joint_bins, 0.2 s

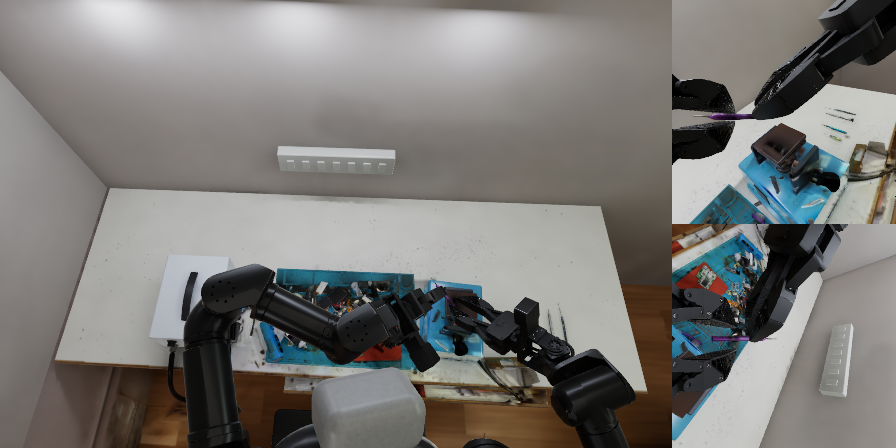R joints 35 -56 -46 -141 -68 50 24, 386 -244 288, 59 62 -51, 67 -73 -11, 26. L joints 82 163 76 -127 3 54 -24, 412 -208 286, 46 -65 -61, -27 55 -79, 8. Camera 65 32 1353, 45 3 -90, 5 -100 -1

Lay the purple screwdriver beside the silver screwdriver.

128 128 132 128 130 126 127 71 128 128 128 128 128 128 128 0
